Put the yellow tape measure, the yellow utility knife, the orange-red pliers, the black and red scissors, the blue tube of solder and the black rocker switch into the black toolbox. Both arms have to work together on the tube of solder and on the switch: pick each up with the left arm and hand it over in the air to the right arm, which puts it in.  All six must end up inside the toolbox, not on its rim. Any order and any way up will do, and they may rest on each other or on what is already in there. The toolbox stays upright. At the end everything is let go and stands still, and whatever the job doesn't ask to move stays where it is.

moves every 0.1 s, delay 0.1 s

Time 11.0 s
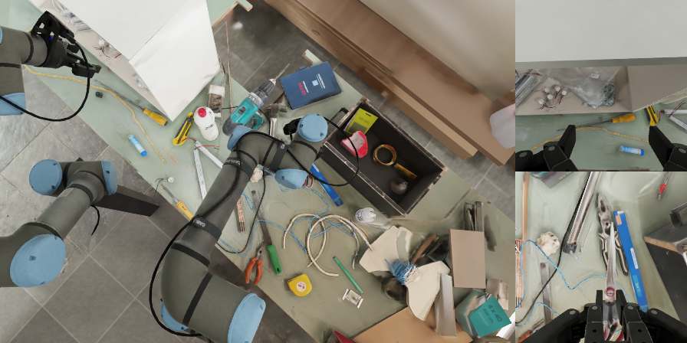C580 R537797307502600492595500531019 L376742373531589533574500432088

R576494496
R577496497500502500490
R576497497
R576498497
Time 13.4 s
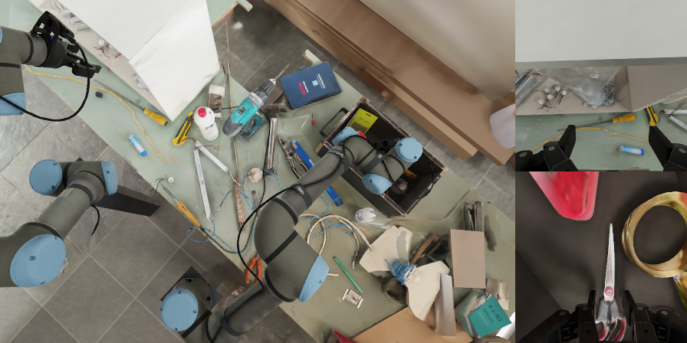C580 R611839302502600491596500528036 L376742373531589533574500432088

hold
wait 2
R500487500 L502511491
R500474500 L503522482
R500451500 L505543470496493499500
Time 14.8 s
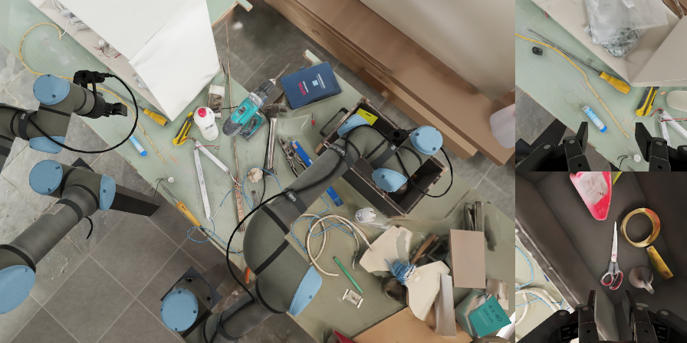C580 R604801297502600491596501528036 L380789346514598514599486506055

R443496459 L505570466486458506493
R440500457501503499500 L505569469490467506495
R441503457502506499500 L504568471493474506500
R441507457502509499514 L502555482497486503500
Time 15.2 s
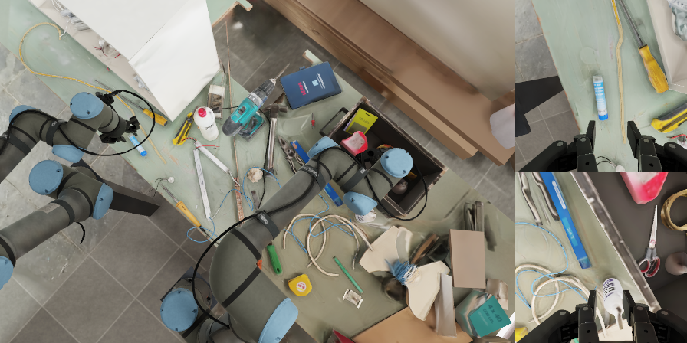C580 R583801282502600491597500526036 L382815334502600502584497554043

R441509457502510500514 L501543490498494502500
R441511458502511500523 L500521498
R441512458503512500511 L500509499
R442512458502513499520
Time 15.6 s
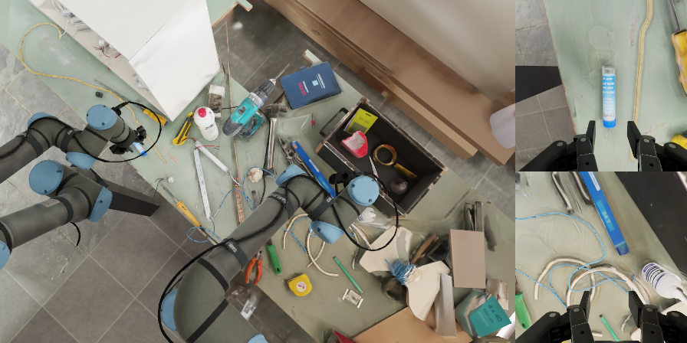C580 R562805267502600493599499513055 L382828331500600500579500561043

R441512457502513500511
R442512458502513500513
R441512458503513500500
R442513458503514500500
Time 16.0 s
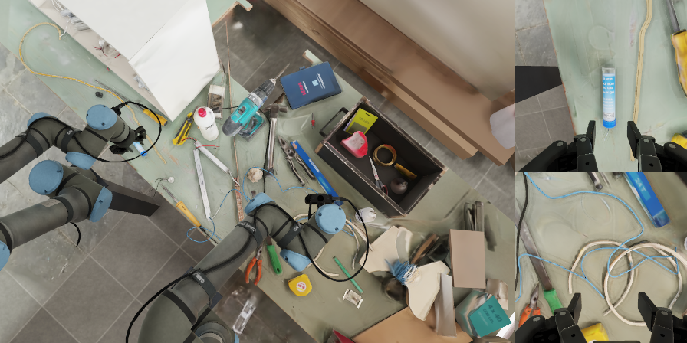C580 R540810251501600495600499497073 L382828331500600500579500561043

R442514458502514500500
R442515458502513500500
R442516458502512500500
R442515458502510500500
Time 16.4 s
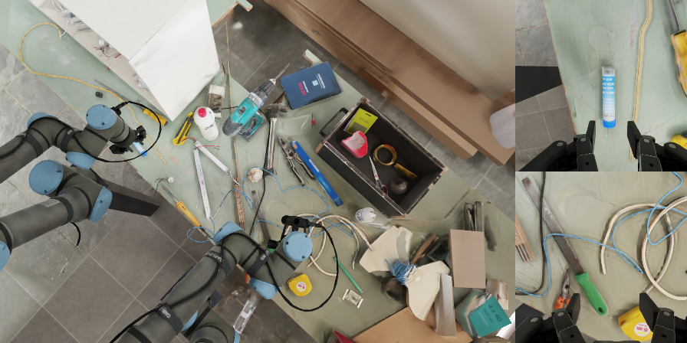C580 R519815236500600498598499480074 L382828331500600500579500561043

R442516458502510500500
R448519463501507500500
R455523467501505500500
R472526480
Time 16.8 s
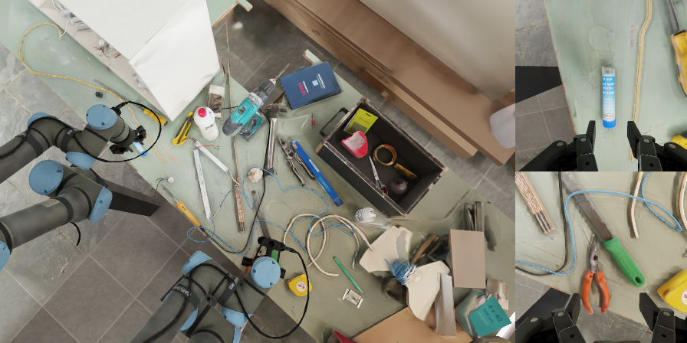C580 R499821221500600500595500469074 L382828331500600500579500561043

R484528488
R496518497
R498508498
hold
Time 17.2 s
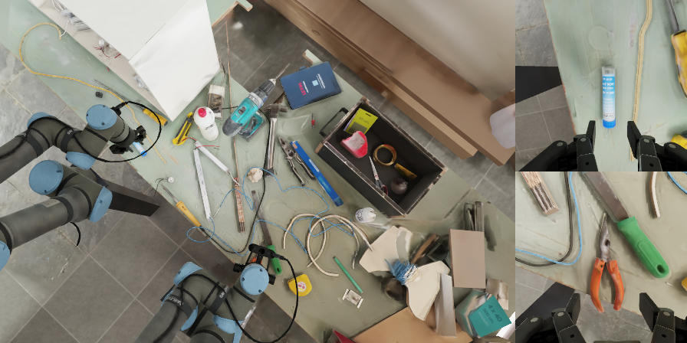C580 R494829217500600500595500468074 L382828331500600500579500561043

hold
R499512500
R500524499
R499533499
R500531499
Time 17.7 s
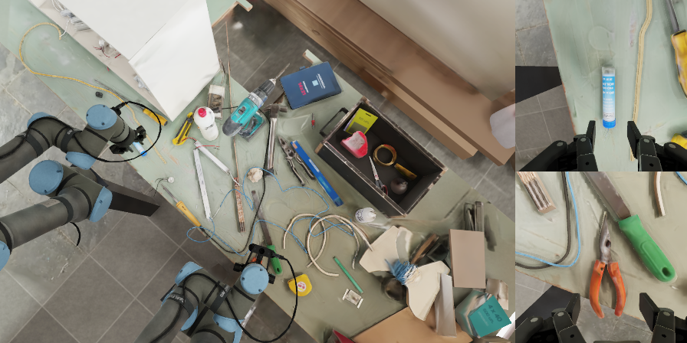C580 R494835217500600500595500468074 L382828331500600500579500561043

R499524500
R500518499
R500509500500500501460
R500505499500500501460
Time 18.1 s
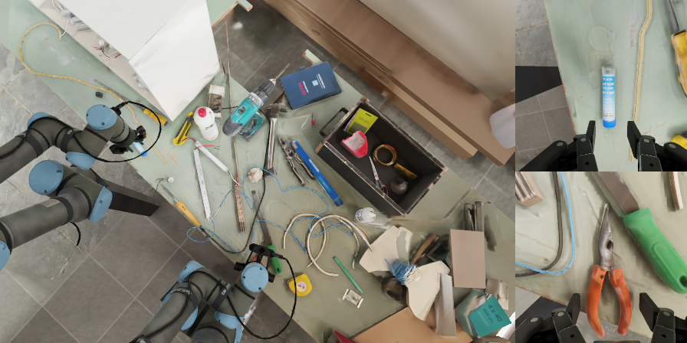C580 R494843217500600500595500468073 L382828331500600500579500561043

R500501500500500500460
R500500500500500499460
R500500500500500500460
R499500499500500500460
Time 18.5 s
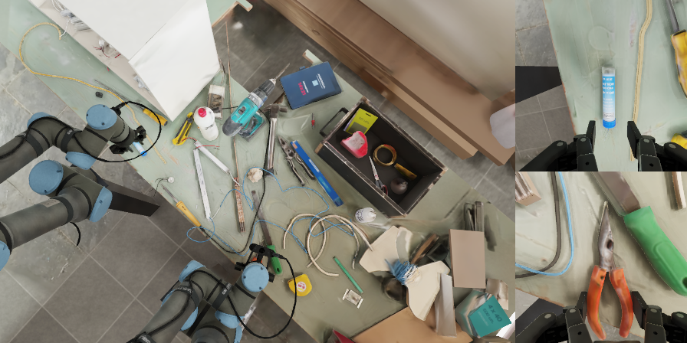C580 R494843217500600500595500468057 L382828331500600500579500561043

R500492500
R500484500
R501478501
R500480500
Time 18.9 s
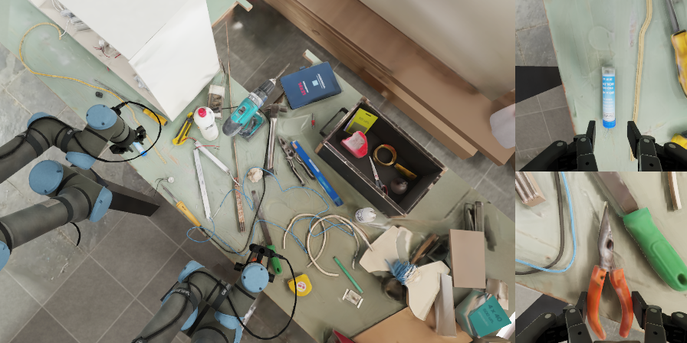C580 R494840217500600500595500468057 L382828331500600500579500561043

R500487500
R501494500
hold
hold
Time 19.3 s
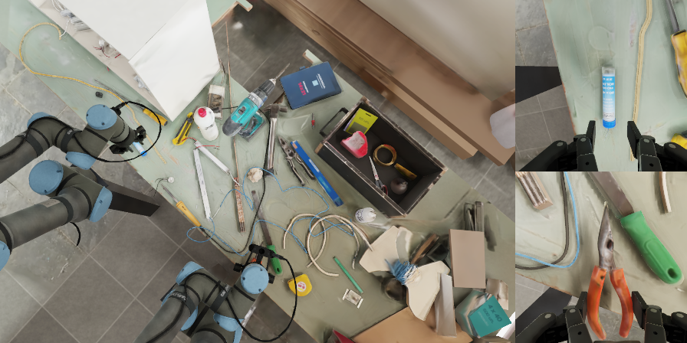C580 R493836217500600500595500468057 L382828331500600500579500561043

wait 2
R503488502 L499512500500499499500
R505475504 L498524500501498499500
R518466514500504500490 L498533500
R529466522500508500490 L499532499
R545472532499518501490 L500525499
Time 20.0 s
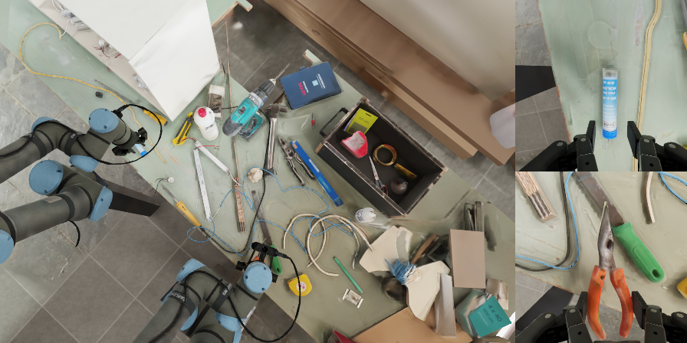C580 R498827220500600500594500466057 L382836331501600501578499562043

R551477537499523501490 L500519499
R556481541499530501490 L500509500499500500460
R556481541499532500490 L500506499499500500460
R556481541499537500490 L500501499500500500460
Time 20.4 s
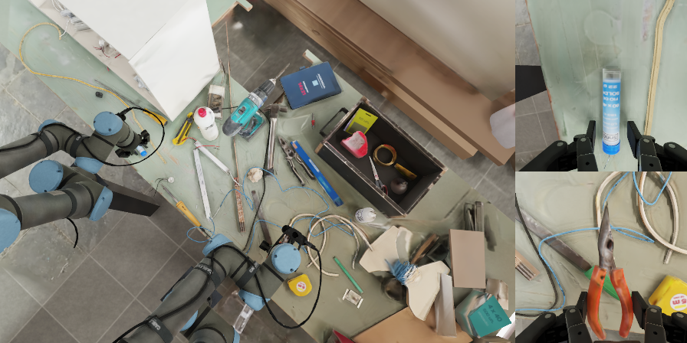C580 R516819233499600499580500440057 L382842331500600500578500562035

R556482541499538501490 L500501499500500500474
R556482542499541501490 L499500499500500500480
R557483541498542501490 L500500499500500500480
R557484542498544500490 L500492499500500500480
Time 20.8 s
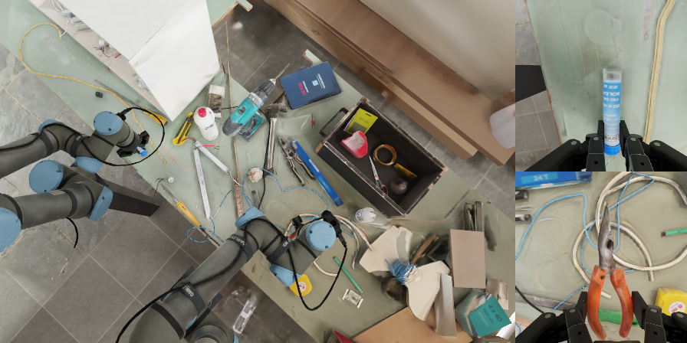C580 R537812249498600498542499409057 L382843331501600500578500562020

R557485541498544500490 L500484499
R556485542498544500490 L500478501
R556485541498544500490 L501479501
R556485542498543500490 L501487501
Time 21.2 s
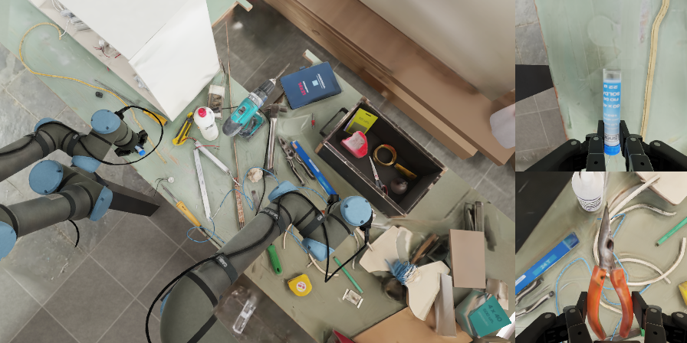C580 R558806264497600497487497401057 L381837331500600500578500562020

R557485541498542500490 L500494501
R557486542497540500490 L500500500
R557488542497538499490
R557490542497535499490
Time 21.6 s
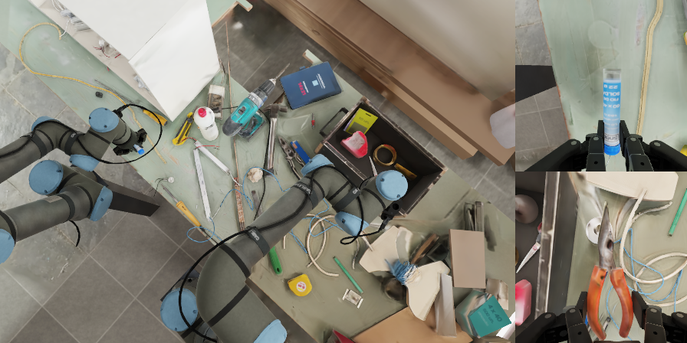C580 R579800279496600496439494421057 L382835331500600500578500562020

R558492542498533499490
R554493539498527500490
R549494536498523500490
R540500529499514500490
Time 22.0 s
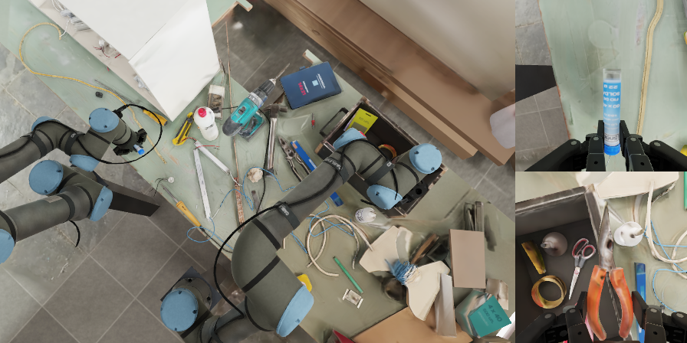C580 R600797294495600495414494450057 L382835331501600500578500562020

R534507524499509500490
R522526514500503500490
R513539509
R503555501498501501490
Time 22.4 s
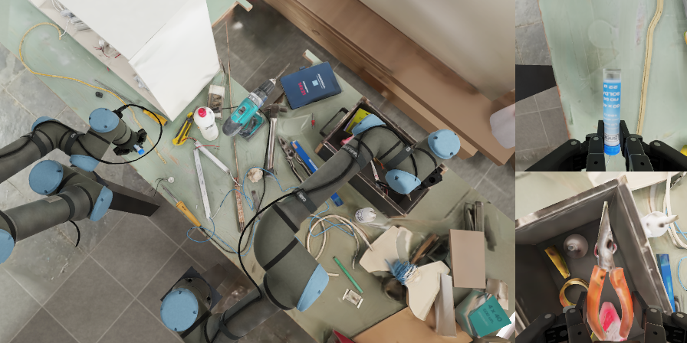C580 R611801302495600495409493460057 L382835331501600500578500562020

R499560499497500503490
R496561496496500504490
R496556497497500503490
R497545498498500502490
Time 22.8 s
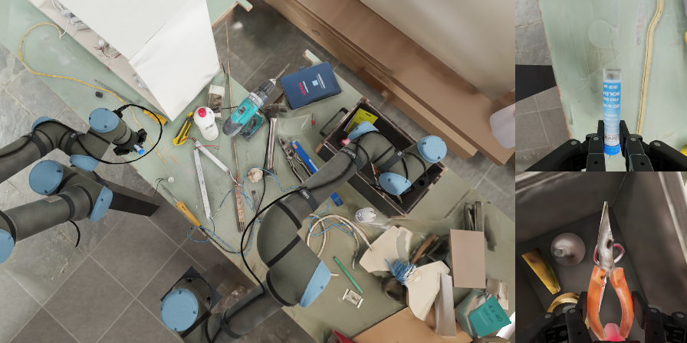C580 R611822302492599492409489460057 L382835331501600500578500562020

R498539498
R499527500
R499520500
R499510500499500501515
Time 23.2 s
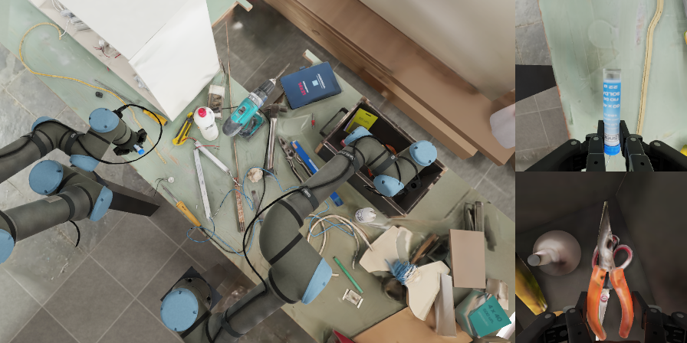C580 R611834301491599490409488460057 L382835331501600500578500562020

R499507500499500501515
R499503500499500501515
R499502500500500500509
hold
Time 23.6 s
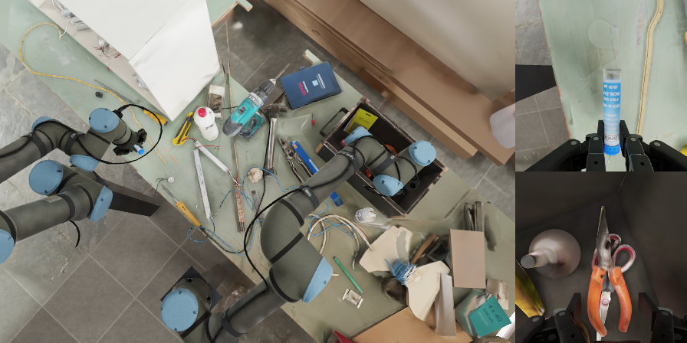C580 R611836301490599490409487460072 L382835331501600500578500562020

hold
R500498501
hold
hold
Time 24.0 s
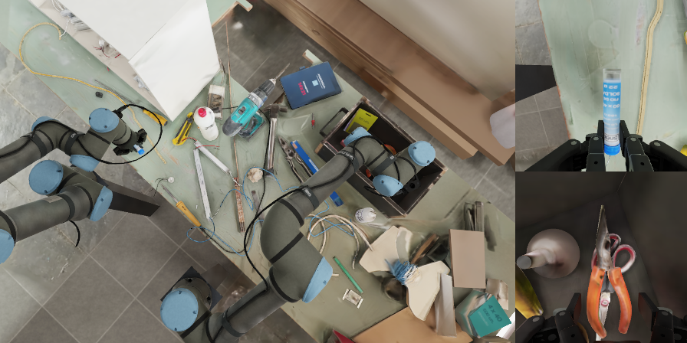C580 R610837301490599490409487460072 L382835331501600500578500562020

hold
hold
R500487500 L503487499
R500475500 L505474499
R502452501502500499500 L522464494501501498490
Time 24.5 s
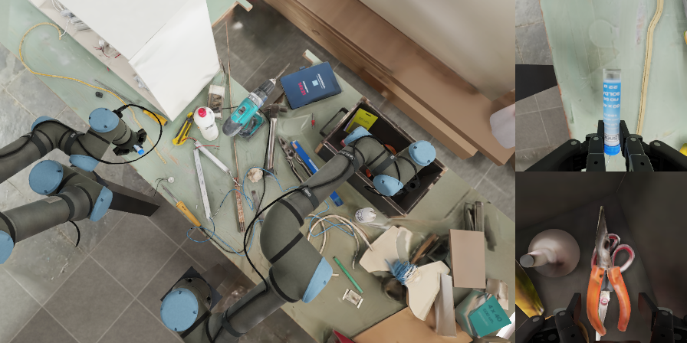C580 R610834301490599490409487460072 L382833330500600500578500562020

R503440503503500497500 L535466490502502495490
R503433504504500496500 L555470482504504490490
R503437503503500497500 L563474480505505486490
R493448503 L571476478507507481490
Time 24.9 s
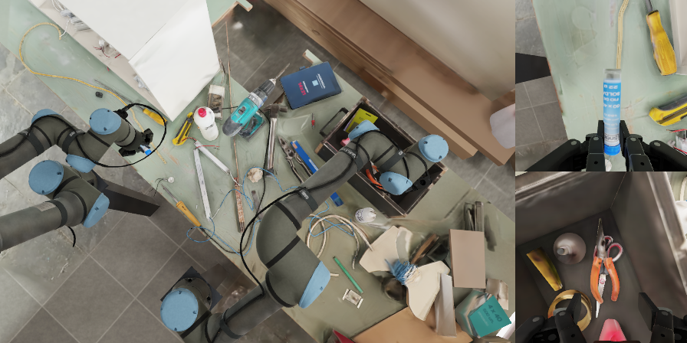C580 R611813302494600493409491460072 L396821326509600503580491560020

R483457503 L571476479507508479490
R460473505 L572477478509509478490
R446481507 L572479477510509478490
R433487509 L572479477511508476490
